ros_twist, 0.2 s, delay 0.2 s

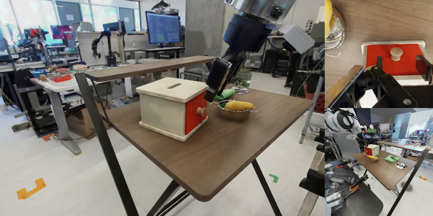R 561 199 106, 37 6 -93, -18 98 -1, 53. Camera 354 550 235, 69 -62 -38, -68 -73 -3

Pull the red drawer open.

twist: {linear: {x: 0.011, y: 0.004, z: -0.044}, angular: {x: 0.03, y: 0.02, z: 0.00}}
gripper: {position: 0.046}
